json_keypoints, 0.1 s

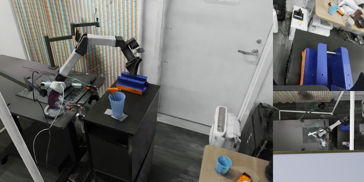R 483 208 78, 69 -29 -66, 2 -91 41, 55. Camera 982 -1000 872, -30 76 -58, 93 38 2
{"arm": {"points": [399.4, 242.5, 157.3, 481.8, 242.3, 62.3, 483.3, 174.0, 93.4]}}

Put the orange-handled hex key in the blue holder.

{"arm": {"points": [354.7, 240.5, 225.1, 442.0, 236.6, 134.8, 437.2, 167.9, 164.1]}}
